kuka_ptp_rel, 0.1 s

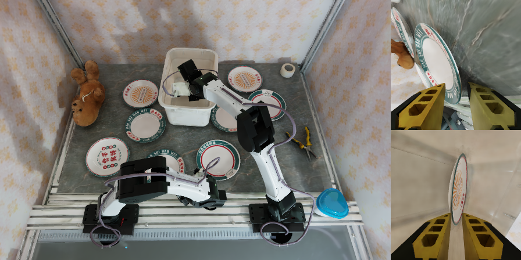R joints 35 134 119 -40 18 -67, 508 -6 121, 61 6 -79, 79 9 61, 18. L joints -81 121 69 -70 -33 -45, 113 73 24, 50 49 -71, -54 -47 -70, 37. Camera -170 -5 946, 50 0 -87, -1 -100 0

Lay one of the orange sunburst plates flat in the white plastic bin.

R: PTP_REL {A1 -0.03, A2 0.20, A3 1.37, A4 -1.03, A5 -0.04, A6 0.08}
R: GRIP(16.2)
L: PTP_REL {A1 0.66, A2 -0.06, A3 -0.68, A4 0.65, A5 -0.36, A6 0.53}
L: GRIP(28.7)
